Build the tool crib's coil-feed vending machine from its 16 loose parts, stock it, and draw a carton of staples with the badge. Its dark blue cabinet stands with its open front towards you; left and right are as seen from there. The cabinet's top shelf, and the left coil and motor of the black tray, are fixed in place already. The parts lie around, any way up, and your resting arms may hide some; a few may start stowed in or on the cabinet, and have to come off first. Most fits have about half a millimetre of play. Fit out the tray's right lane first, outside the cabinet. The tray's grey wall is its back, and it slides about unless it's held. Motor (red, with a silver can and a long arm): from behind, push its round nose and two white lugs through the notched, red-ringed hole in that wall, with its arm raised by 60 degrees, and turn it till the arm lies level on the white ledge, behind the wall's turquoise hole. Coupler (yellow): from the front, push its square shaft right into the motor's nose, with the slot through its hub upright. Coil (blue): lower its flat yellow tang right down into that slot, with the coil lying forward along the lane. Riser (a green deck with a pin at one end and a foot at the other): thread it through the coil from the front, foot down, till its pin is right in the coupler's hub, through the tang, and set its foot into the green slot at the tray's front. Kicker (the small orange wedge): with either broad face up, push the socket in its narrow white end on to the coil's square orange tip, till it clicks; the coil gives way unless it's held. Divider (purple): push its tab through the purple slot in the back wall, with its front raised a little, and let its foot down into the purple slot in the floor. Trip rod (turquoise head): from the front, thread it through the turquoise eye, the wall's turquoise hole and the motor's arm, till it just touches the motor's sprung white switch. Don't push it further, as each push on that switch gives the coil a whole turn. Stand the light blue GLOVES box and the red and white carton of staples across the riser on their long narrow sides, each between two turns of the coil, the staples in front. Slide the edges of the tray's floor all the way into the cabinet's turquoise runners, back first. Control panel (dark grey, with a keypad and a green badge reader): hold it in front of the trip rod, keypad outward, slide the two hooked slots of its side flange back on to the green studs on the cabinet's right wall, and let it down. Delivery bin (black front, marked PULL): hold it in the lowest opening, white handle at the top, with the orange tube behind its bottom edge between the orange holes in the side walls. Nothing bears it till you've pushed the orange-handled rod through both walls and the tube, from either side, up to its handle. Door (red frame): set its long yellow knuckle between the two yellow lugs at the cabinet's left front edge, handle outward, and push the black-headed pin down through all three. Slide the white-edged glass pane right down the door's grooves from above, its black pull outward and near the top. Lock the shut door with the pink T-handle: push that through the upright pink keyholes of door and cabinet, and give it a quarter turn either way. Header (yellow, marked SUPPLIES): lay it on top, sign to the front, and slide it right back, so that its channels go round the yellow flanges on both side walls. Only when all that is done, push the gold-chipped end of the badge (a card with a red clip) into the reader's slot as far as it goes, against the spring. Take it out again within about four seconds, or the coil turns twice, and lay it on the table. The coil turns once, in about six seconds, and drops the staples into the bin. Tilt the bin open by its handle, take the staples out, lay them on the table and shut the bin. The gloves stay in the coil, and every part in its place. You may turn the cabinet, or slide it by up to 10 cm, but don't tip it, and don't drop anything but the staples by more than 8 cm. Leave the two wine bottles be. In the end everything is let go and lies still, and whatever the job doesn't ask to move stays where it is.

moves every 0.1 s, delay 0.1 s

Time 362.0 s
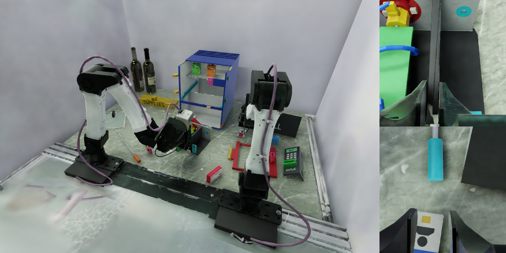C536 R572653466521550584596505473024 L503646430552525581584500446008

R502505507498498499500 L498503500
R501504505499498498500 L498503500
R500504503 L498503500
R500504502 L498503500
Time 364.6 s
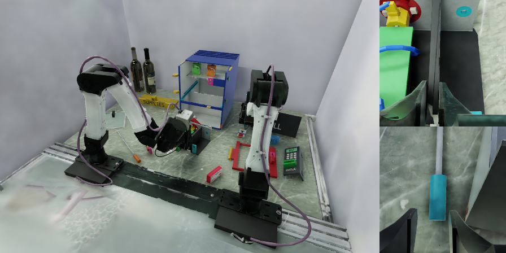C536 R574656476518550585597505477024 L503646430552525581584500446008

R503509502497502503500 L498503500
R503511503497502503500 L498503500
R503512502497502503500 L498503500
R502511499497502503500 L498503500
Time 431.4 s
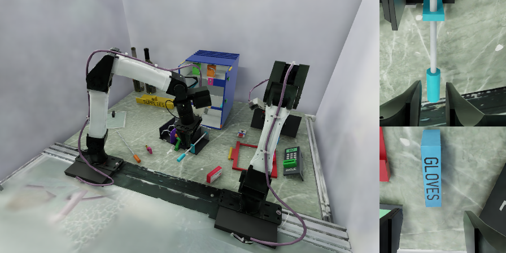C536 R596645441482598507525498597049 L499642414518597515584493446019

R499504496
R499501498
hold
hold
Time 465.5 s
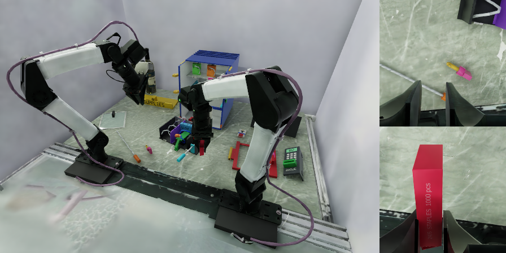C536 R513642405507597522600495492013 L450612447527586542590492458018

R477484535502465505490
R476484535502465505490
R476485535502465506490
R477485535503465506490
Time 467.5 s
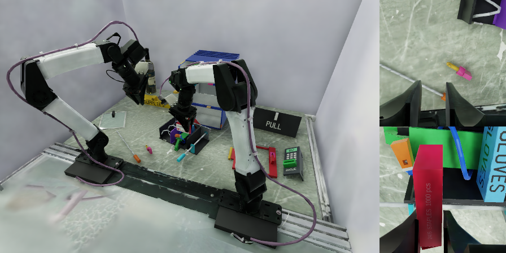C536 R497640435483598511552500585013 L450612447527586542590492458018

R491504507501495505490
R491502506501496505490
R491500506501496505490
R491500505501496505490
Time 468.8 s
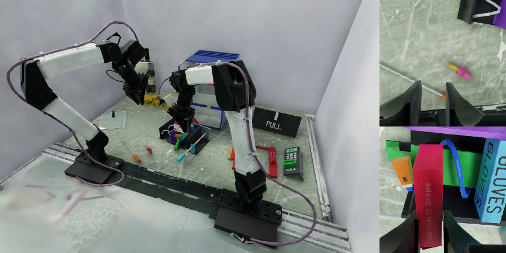C536 R494642437477597511548502588013 L450612447527586542590492458018

hold
R501504500
R501508500
R501508500
R501511499
R501510500
R501512499501501500490
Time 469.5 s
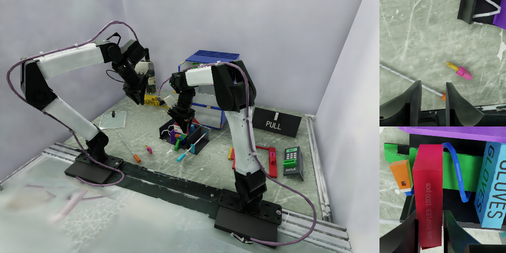C536 R494644437477597511548501588013 L450612447527586542590492458018

R501513499
R501513499
R501510500
R501507501
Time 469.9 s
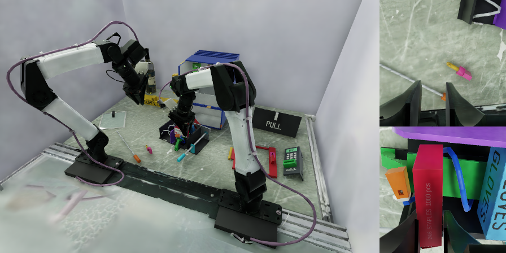C536 R495647437477597511548501588013 L450612447527586542590492458018

R501505500
R501504500
R501504499
R502503499
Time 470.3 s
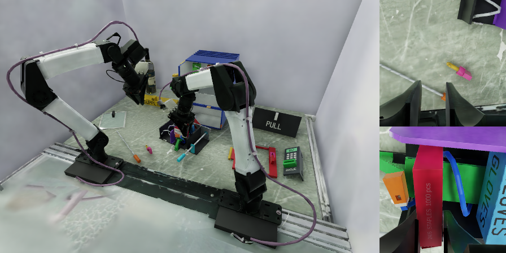C536 R494648437476596512548501588013 L450612447527586542590492458018

R502503498
R502503498
R502502499
hold
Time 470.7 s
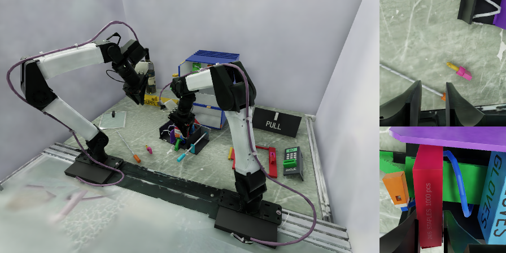C536 R495648437476596512548501588013 L450612447527586542590492458018

hold
R501502500
R501504500
R501505500
R501506501
R500506501
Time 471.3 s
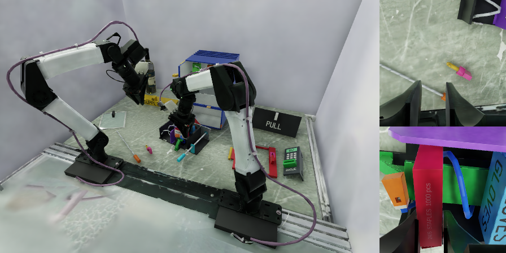C536 R495649437477596512548501588013 L450612447527586542590492458018

R500507501
R500507501
R500500500
hold
R500499500
R500498500
R500497500
R500497500
R500497500500500500514
R500497500500500500508
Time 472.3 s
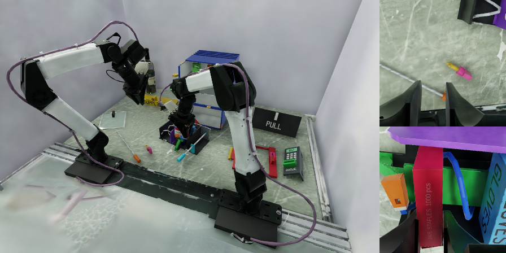C536 R495649437476596512548501588014 L450612447527586542590492458018

R500497500500500500507
R500497500
R500497500
R500497500
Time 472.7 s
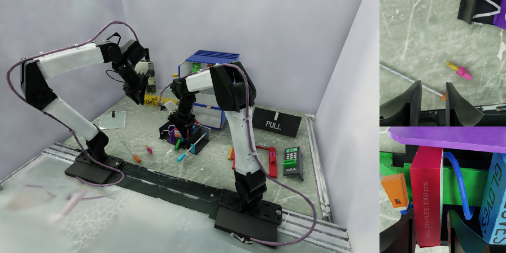C536 R495649437476596512548501588021 L450612447527586542590492458018

R500497500
R500497501
R499498501
R499497502
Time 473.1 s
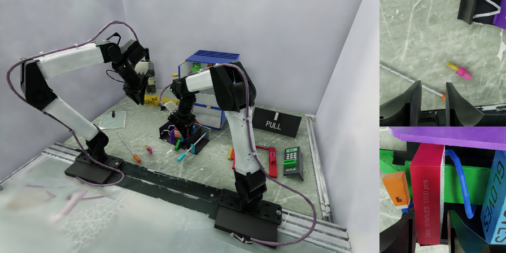C536 R495650436477597511548501588021 L450612447527586542590492458018

R499498502
R499498502
hold
hold
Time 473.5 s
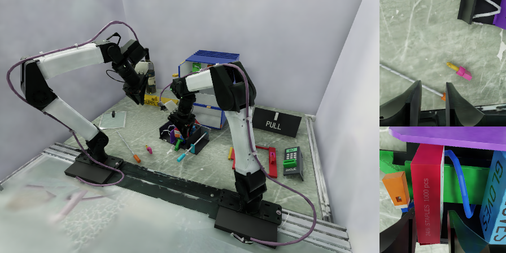C536 R495649437477597511548501588021 L450612447527586542590492458018

R499487501
R499476501
R500464500502502501500
R502460497502505501500
R505462490505512501500
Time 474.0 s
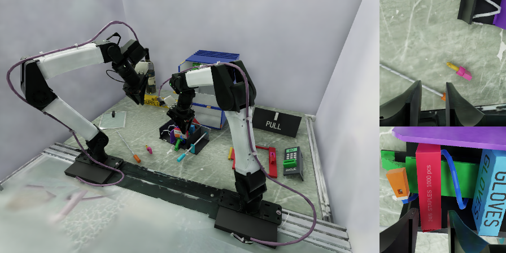C536 R494643438476596513548500588021 L450612447527586542590492458018

R506463488508518501500
R505470487511523502500
R505480485511525502500
R502491485511526502509
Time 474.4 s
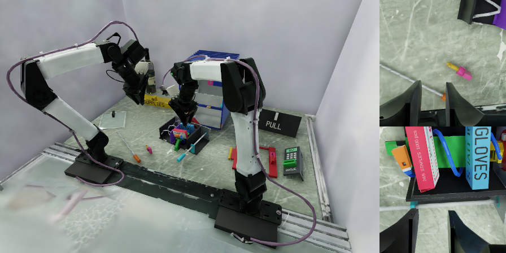C536 R496632436477594524562495578021 L450612447527586542590492458018

R501496489511527502509
R501497492513528502507
R501497494514529503500
R501498494515529503500
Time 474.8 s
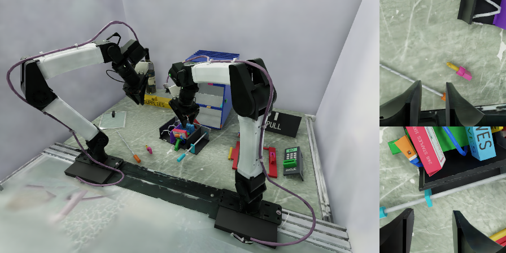C536 R497630431483591537579490561029 L450612447527586542590492458018

R502499495516529504500
R503501496517529504500
R504502496517529503500
R503503497516527503500 L508513500501502500493
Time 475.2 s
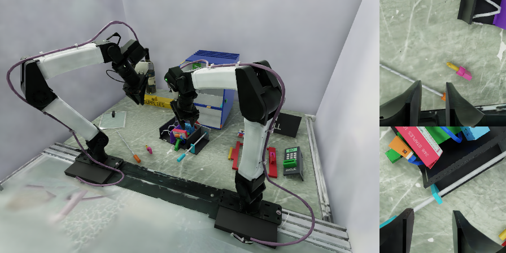C536 R497630428492586550591486538029 L450612447527586542590492458018

R503503499515525503500 L516526501503504501493
R504505499514523503500 L522538502504506501494
R506505498514523502500 L525542504505506501500
R506505497514522502500 L527540508506505500500
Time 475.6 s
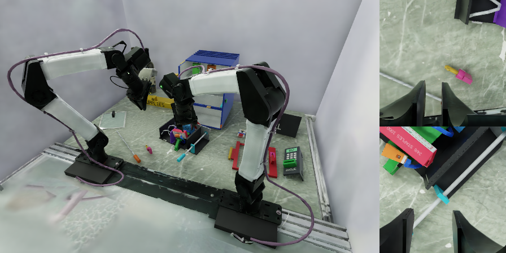C536 R498632426502581559597485517029 L453620446527587541588494453011

R506506496513521502500 L529537510508506499500
R507507496513521502500 L530537510508506499500
R507509496513521501500 L530537510508506498500
R508511495513521501500 L530537510509507498500
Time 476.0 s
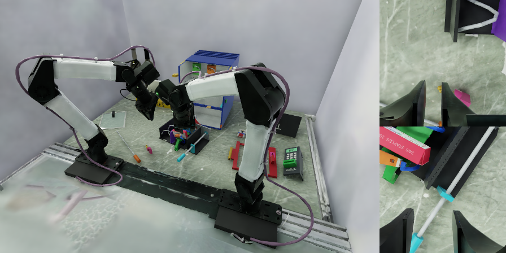C536 R498633425511576564599487498029 L460632446528586542585498447011

R509516493513523500500 L522525509508505498500
R512524491513525499500 L515511508506503498500
R514530489513528497500 L509500508505501497500
R516533488513528497500 L505499506504500498500
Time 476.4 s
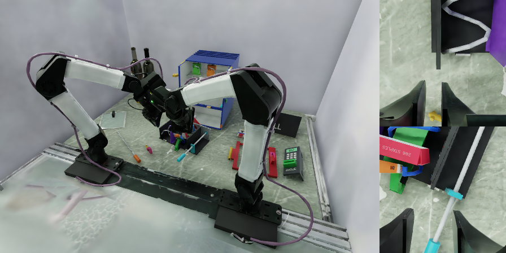C536 R497636423521570569597494477029 L465640447531585544582499443011

R516525491512522496500 L502500504503500500500
R516520493511517496500 L500501503
R516516495510513496500 L499502501
R516517494508511494500 L499503500
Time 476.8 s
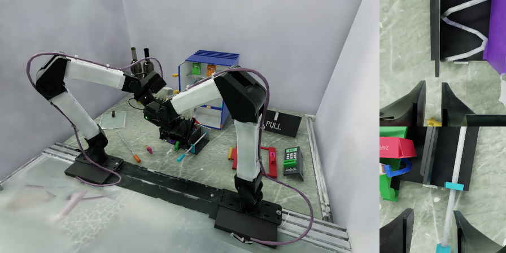C536 R497643421533565568590499457029 L466640449532583546583500444011

R515518494506509493500 L499503499
R515516493505507493500 L499503499
R514514494505506493500 L499502499
R514512494505505493500
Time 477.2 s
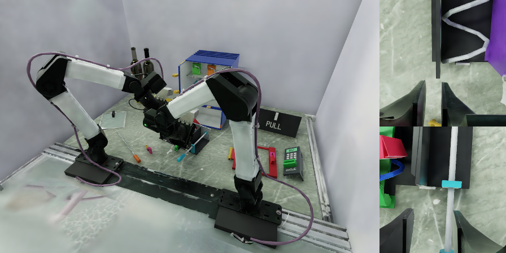C536 R498647420538564567586502449029 L466640449531583547582501443011

R514513494505505492500
R514511494504503491500
R514508494504502491500
R513505495503500491500
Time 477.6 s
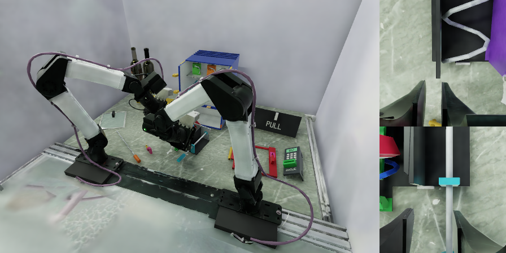C536 R498649420541562566583504444029 L466640449531583546582501443011

R513503496503499491500
R513503496502499491500
R513503496502499491500
R513504496502499491500
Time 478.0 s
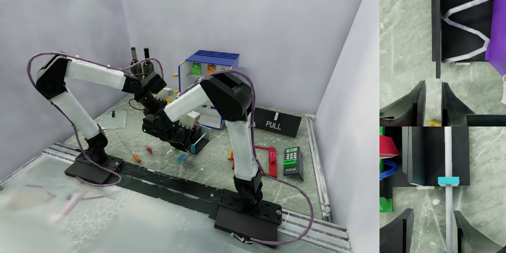C536 R498649420542562566582505443029 L466640449531583546582501443011

R512504496501499491500
R509503497501499493500
R505500499501499496500
R502499500
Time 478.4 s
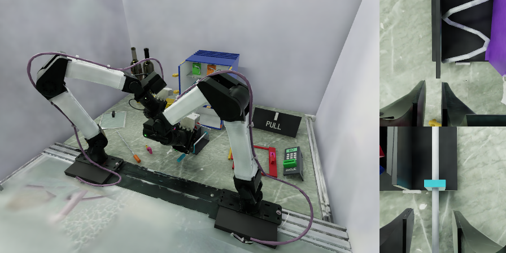C536 R501651419546558567583500444030 L466640449531583546582501443011

hold
hold
hold
hold
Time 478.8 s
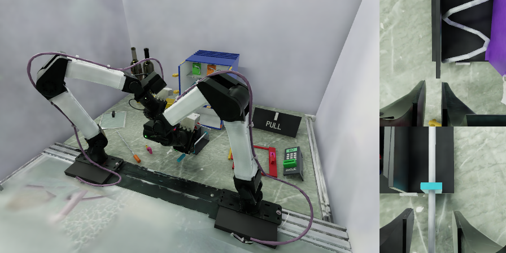C536 R502651419547557568583499444030 L466640449531583546582501443011

hold
R498484503497492500500 L488485503
R497469506494485499500 L476469507
R496462509492479499500 L467480510
R494462510492477500500 L466493513
R495476509491480499500 L472508509
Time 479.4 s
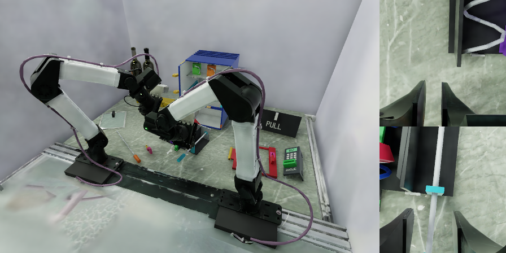C536 R501642420539557572589496455030 L460636451530583547583501445011

R495485508489478497500 L482515502498504500500
R493487509488475497500 L496506501499504498500
R492484510487472498500 L506495504502504496500
R490480512488471500500 L507492505503502495500
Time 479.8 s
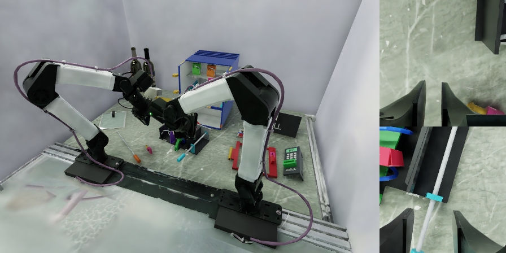C536 R502637422529562573595487473030 L452641451528585544583502444011

R487482512488469500500 L505493505502501496500
R485484512488468500500 L505493504502501496500
R483485513489467501500 L504494504502500496500
R481482514490467503500 L502496503
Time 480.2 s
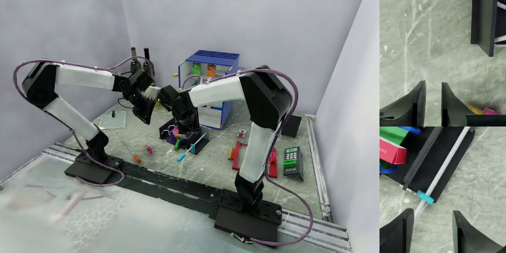C536 R503634423516571569598479499030 L454640451531584545582501442011

R479479516492467505500 L501498502
R477477517493467506500
R477478517493467506500
R478480517493466506500 L499502499
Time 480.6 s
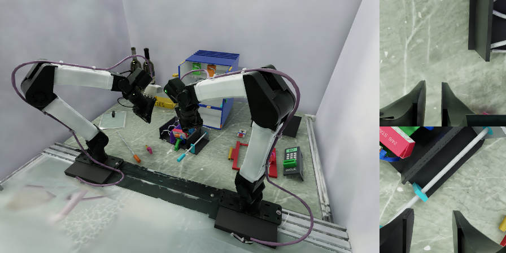C536 R503633425502579561594477526030 L454638452533582547582500443011

R479484516492466505500 L499502499
R481490514491466504500
R481497513490466503500
R482500512490466503500
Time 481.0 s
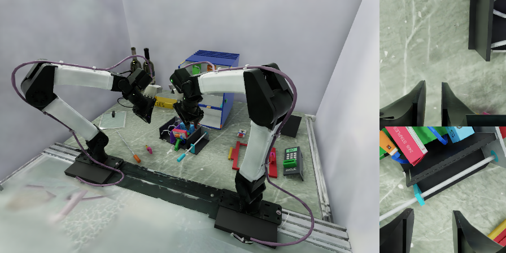C536 R501630429487584552584480551030 L454639452533582547582500443011

R483502512490466503500
R483503512491466504500
R483504511493471505500
R484504509495476506500
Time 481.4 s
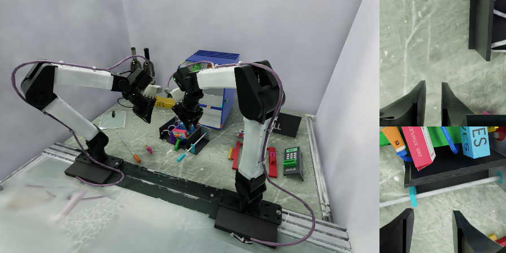C536 R501634431480590537566485573030 L454639452533582547582500443011

R484502508497481507500
R485499509498485508500
R485498511499487508500
R485498512499488508500
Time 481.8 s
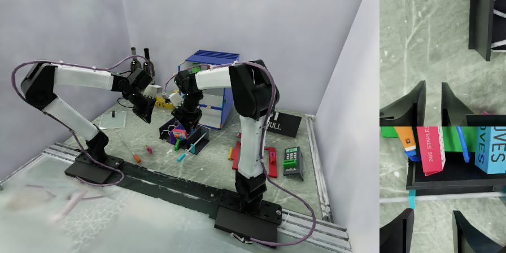C536 R500638431476593528554489583030 L454639452533582547582500443011

R485498511499489508500
R486496510500492508500
R487493510500494509500
R487491510501496509500
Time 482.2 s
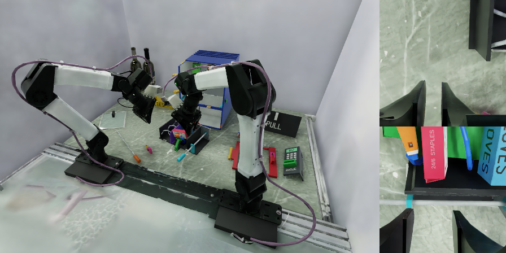C536 R500640432475594524548490587030 L454639452533582546582500443011

R487491510501496509500
R487491510501497509500
R486491510501497509500
R488492509501497508500
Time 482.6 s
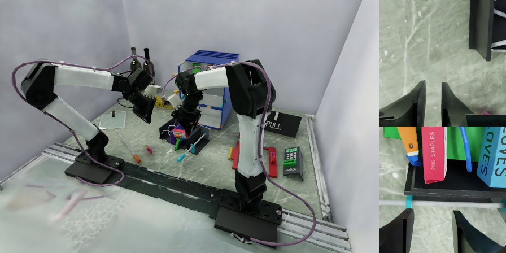C536 R499639432473593524547491588030 L454639452533582546582500443011

R490495505501498506500
R492497503501498504500
R494499502
R497499502
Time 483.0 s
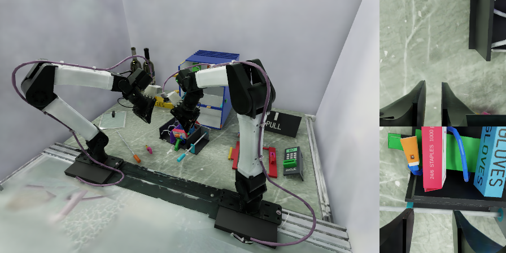C536 R497638434468592524546493589030 L454639452533582546582500443011

R498499501
hold
hold
hold
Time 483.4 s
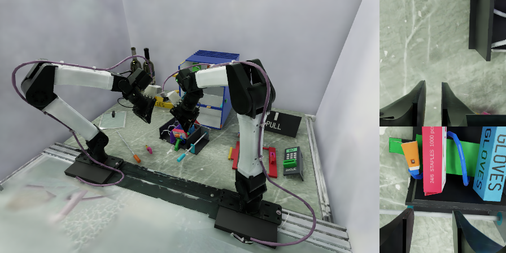C536 R496638434467591524545493589030 L454639452533582546582500443011

hold
R498506502
R496511503
R495514504
R496515503
R497514501
R497513500
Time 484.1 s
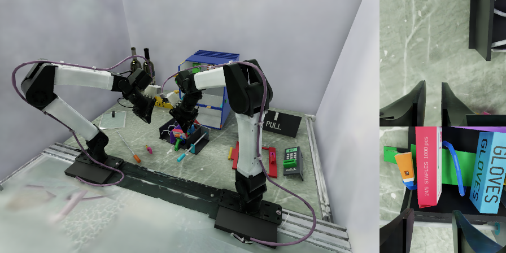C536 R495640436466591525546493589030 L454639452532582546582500443011

R497514498
R497516497
R498517496
R499515495498501498500
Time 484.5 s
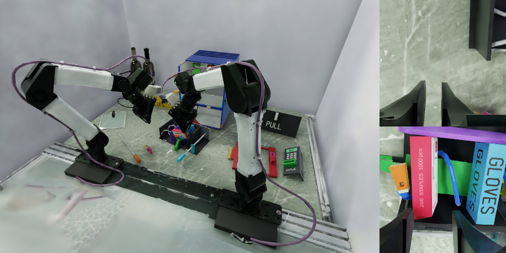C536 R494642438466590526545492589030 L454639452532583546582500443011

R500514494498501497500
R502513493498501497500
R502512492498501497500
R503512492498501497500
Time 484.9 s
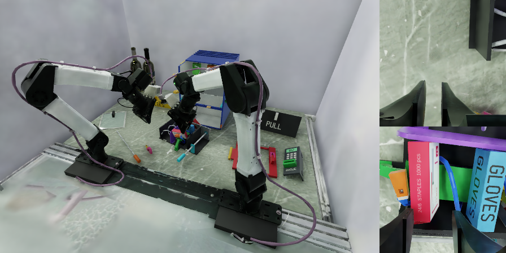C536 R493642439465590526545491589030 L454639452532583546582500443011

R503512492497502497500
R504510492497501497500
R504508495498501498500
R504506497
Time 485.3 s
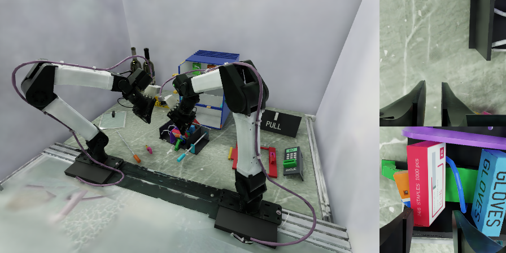C536 R493644437466591525545492589030 L454639452532583546582500443011

R502504498
hold
hold
hold
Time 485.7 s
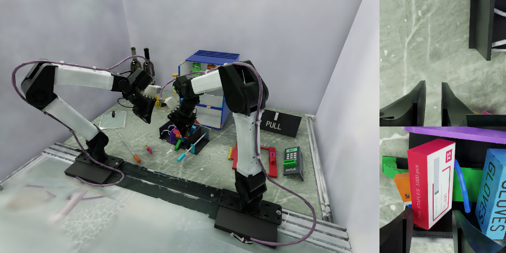C536 R494645436467591524546493589030 L454639452532583546582500443011

hold
hold
hold
hold
